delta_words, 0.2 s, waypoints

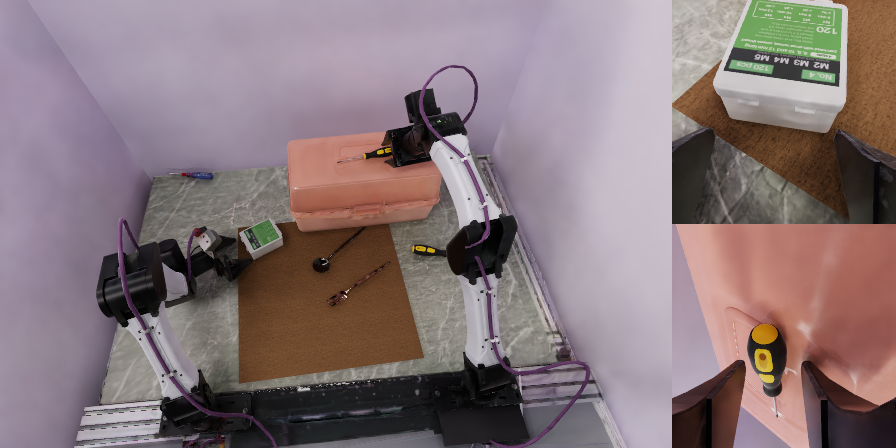R 126 709 686, -14 81 57, 19 59 -79, 40. L -295 920 514, 76 15 63, 64 -1 -77, 85. Camera 946, -2 84 55, 100 2 0

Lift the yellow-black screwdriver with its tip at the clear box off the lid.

R right 1 down 3 away 9 tipaway 1 close 1 L right 5 up 7 near 10 tipaway 1 cw 1 open 1
